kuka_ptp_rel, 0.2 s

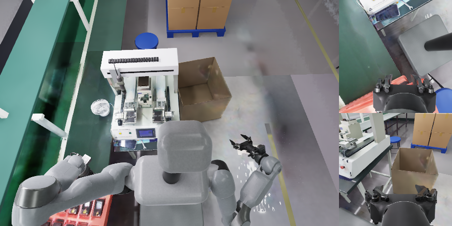R joints 82 -73 -86 116 5 -30 -79, 294 -446 240, 74 33 -59, 39 -92 -2, 89. L joints 39 61 46 -139 -65 18 28, 59 430 283, 1 -8 -100, -48 -87 7, 56. Camera -135 4 1462, 46 -1 -89, -3 -100 -1

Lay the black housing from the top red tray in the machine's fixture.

L: PTP_REL {A1 -3.25, A2 5.82, A3 14.55, A4 -1.43, A5 5.20, A6 -7.50, A7 -2.61}
L: GRIP(54.5)
